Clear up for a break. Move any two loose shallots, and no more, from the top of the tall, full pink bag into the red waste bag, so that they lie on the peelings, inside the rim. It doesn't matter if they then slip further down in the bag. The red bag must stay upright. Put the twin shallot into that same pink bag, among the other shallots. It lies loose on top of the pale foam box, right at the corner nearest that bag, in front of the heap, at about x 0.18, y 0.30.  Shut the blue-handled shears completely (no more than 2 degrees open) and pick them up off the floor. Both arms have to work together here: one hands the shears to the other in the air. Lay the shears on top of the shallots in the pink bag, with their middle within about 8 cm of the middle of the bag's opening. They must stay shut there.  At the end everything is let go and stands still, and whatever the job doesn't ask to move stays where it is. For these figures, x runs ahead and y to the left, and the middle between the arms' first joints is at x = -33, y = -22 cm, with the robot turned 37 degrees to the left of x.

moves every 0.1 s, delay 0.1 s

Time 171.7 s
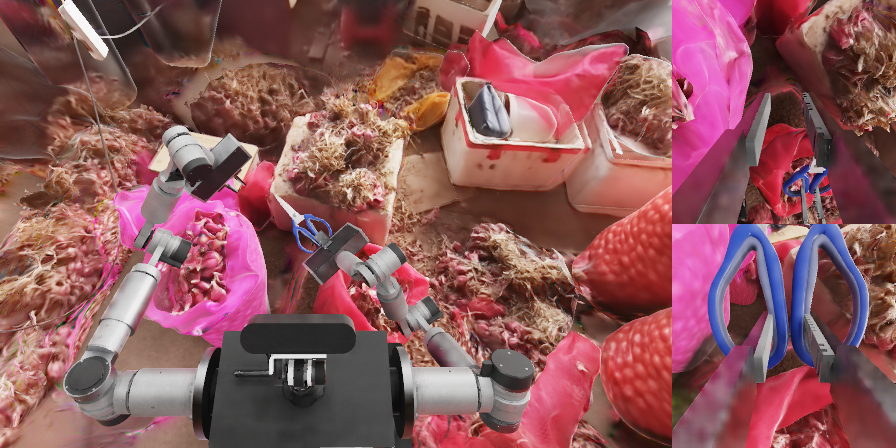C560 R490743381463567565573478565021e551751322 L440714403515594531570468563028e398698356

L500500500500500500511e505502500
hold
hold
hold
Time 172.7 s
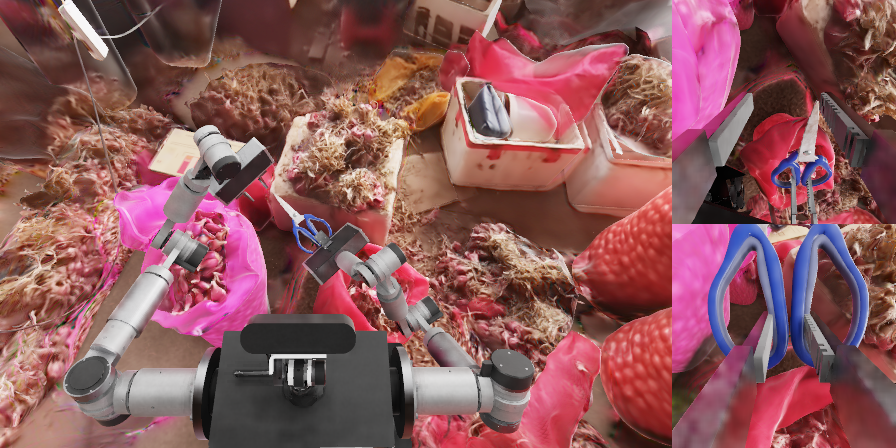C560 R490743381463567565573478565021e551751322 L459721401514597522572475565046e411697354

L539513488497501502500e530497492
L515504495e511499497
L503500500
hold
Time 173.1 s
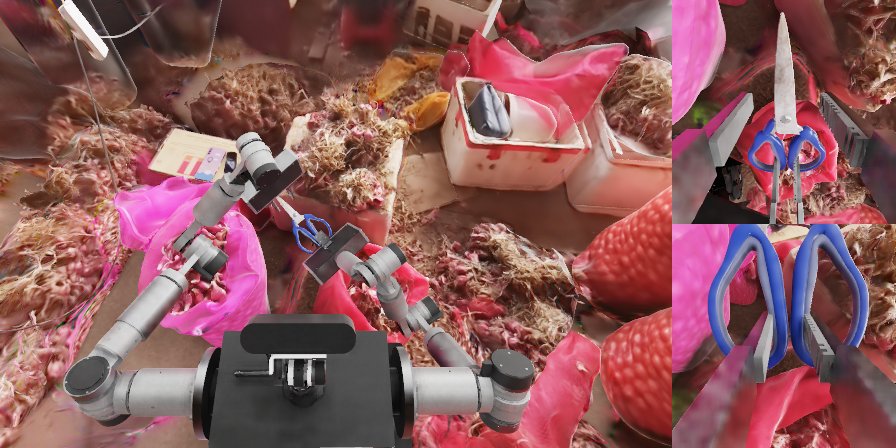C560 R490743381463567565573478565021e551751322 L469724398512597519573478565046e421696352

hold
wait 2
L500509502500499501500e500506500
L500524507501497502500e499516499
L500527507502497502500e499518499
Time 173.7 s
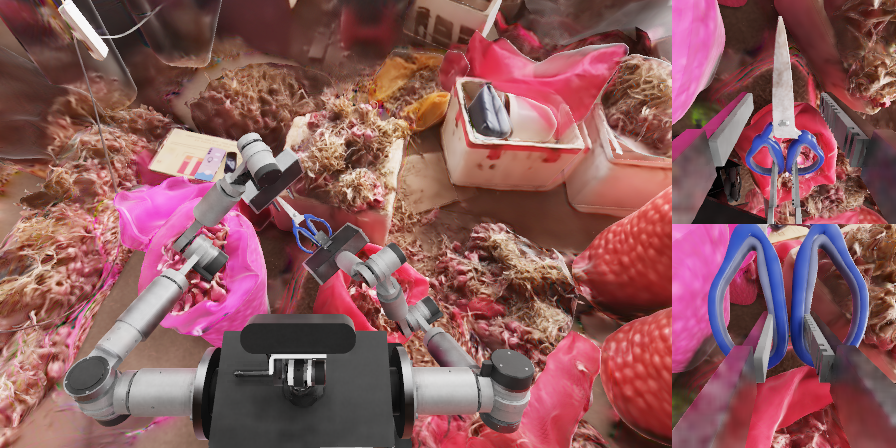C560 R490743381463567565573478565021e551751322 L469728399510597521572478566046e421698352

L500514503e499510499
L500503500
hold
hold
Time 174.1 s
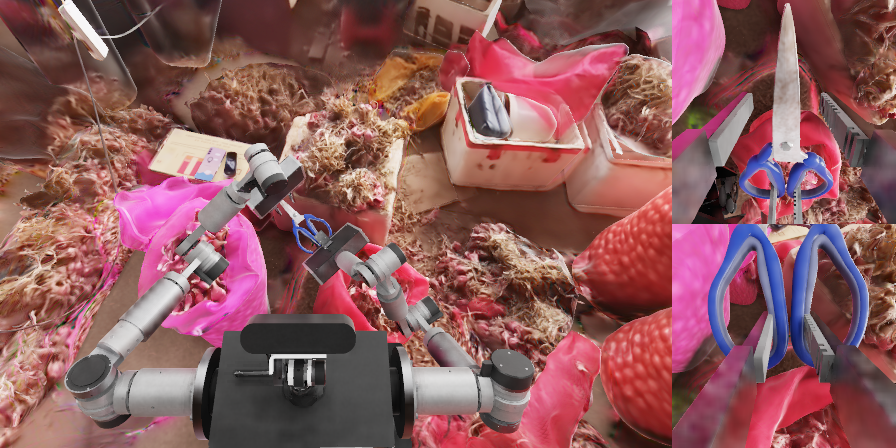C560 R490743381463567565573478565021e551751322 L469733400509597521571479567046e421702352

hold
L500500500500500500460
L500500500500500500460
L500500500500500500465
L500500500500500500478
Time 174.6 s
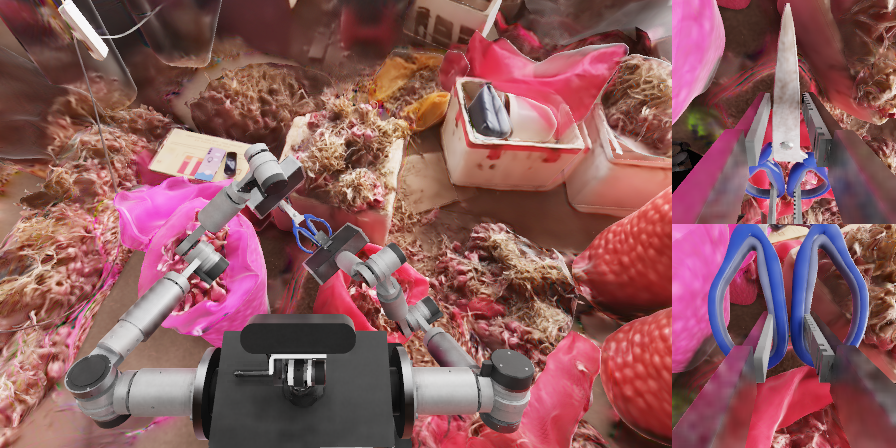C560 R490743381463567565573478564021e551751322 L469733400509597521571479567017e421702352

L500500500500500500484
L500500500500500500484
L500500501500500500484
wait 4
R500500500500500500516
R500499500500500500516
R500499500500500500511
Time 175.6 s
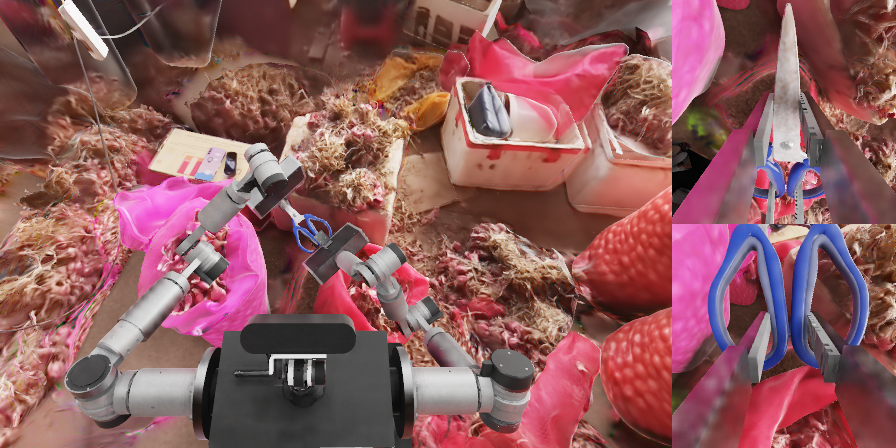C560 R490743381463567565573478564035e551751322 L469733400509597521571479567017e421702352

hold
R501495497
R501489494
R501487493
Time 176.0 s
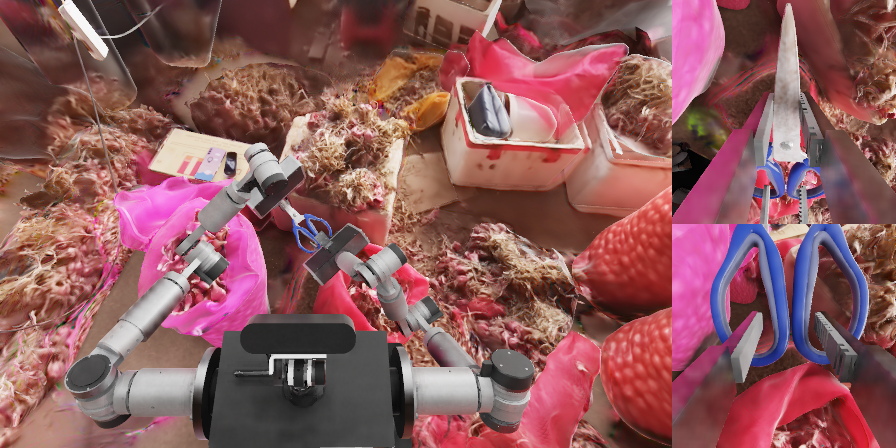C560 R490742380463567564573478565036e551751323 L469733400509597521571479567017e421702352

R501492496
R500497499
hold
hold
